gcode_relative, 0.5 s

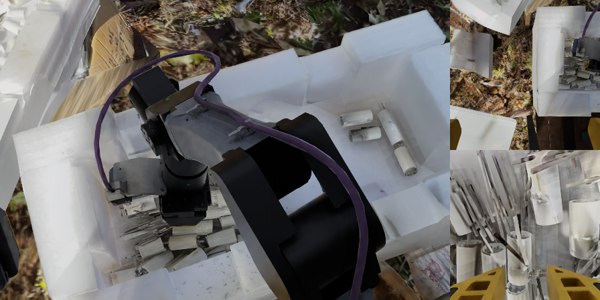R 379 -33 34, -5 15 -99, 97 -23 -8, 28. L 279 193 377, 47 -1 -88, 0 -100 2, 93. Camera 67 8 887, 40 -14 -91, -33 -94 0

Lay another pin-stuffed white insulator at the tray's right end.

T1 G91 G1 X2.4 Y-0.7 Z-8.6 A0.0 B0.0 C0.0 S27.4
